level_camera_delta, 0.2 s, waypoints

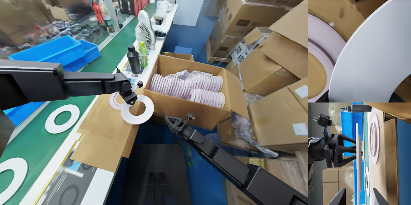R 73 459 161, -76 6 65, 4 100 -4, 25. L -148 469 284, 1 100 0, 64 -1 -77, 50. Base. Camera 543, 0 87 50, 100 0 0

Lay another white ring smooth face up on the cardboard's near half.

R521495513492500486501 L447500479502499501459
